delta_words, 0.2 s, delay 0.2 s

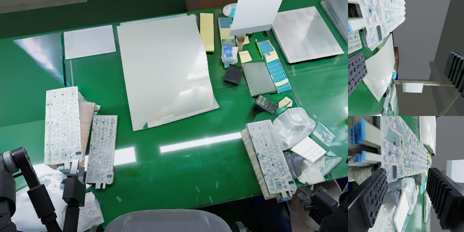R 548 1307 292, -49 42 76, -9 -89 44, 39. L -365 1182 361, -2 4 100, -1 -100 4, 80. Camera 1454, 1 90 44, 100 -1 0

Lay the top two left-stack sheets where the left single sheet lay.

R right 0 open 1 L down 15 away 6 tipaway 2 tipleft 1 close 43
